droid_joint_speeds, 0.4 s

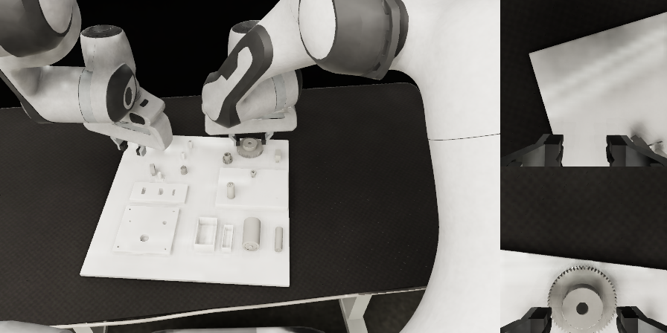R joints 13 43 5 -104 -6 146 67, 610 -55 39, -1 -1 -100, 0 -100 1, 50. L joints -2 36 -2 -116 3 151 64, 592 210 50, -1 0 -100, -43 -90 0, 33. Camera -122 3 726, 69 -5 -73, -7 -100 0

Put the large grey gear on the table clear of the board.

[0.00, 0.00, 0.00, 0.00, 0.00, 0.00, 0.00, 0.32, 0.00, 0.00, 0.00, 0.00, 0.00, 0.00, 0.00, 0.56]
